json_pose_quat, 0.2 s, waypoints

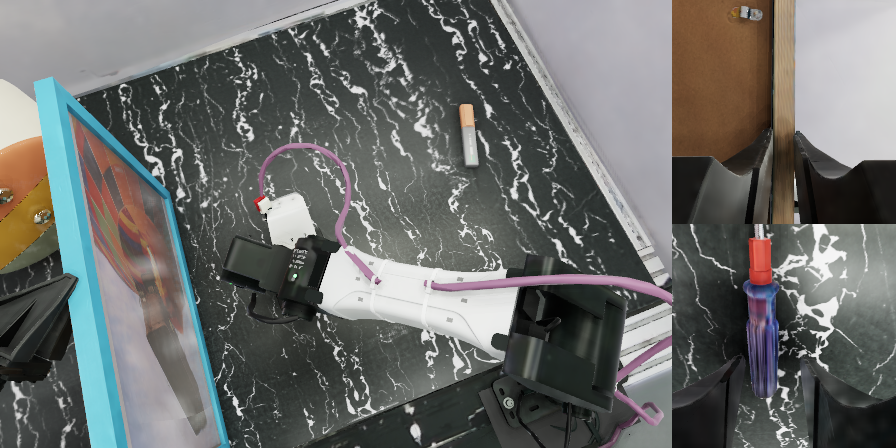R 269 2 25, 32 -2 -95, 1 -100 2, 42. L 297 215 330, 75 -66 -1, 2 0 100, 15. Camera 142 2 757, 27 -10 -96, -35 -94 0
{"right": {"position": [0.269, 0.002, 0.025], "rotation": [0.010, 0.986, 0.005, 0.164], "gripper": 0.042}, "left": {"position": [0.297, 0.215, 0.330], "rotation": [0.643, 0.647, 0.298, 0.282], "gripper": 0.015}}

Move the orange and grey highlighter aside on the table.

{"right": {"position": [0.276, -0.001, 0.067], "rotation": [0.001, 0.986, 0.000, 0.169], "gripper": 0.043}, "left": {"position": [0.297, 0.216, 0.330], "gripper": 0.000}}
